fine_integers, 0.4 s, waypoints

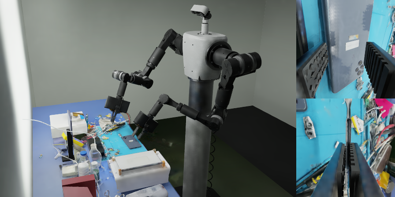R 607 -29 101, 38 20 -90, 92 -8 37, 4. L 495 111 37, 64 4 -77, 76 5 64, 37. Camera 990 1678 878, -32 -88 -34, -94 34 0
60681,-2949,10140,21253,20433,6411,448,49482,11109,3711,17603,18876,6845,3666

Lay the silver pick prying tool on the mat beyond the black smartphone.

60670,-2945,10128,21247,20436,6399,0,47003,10926,3339,17581,18884,6847,3729
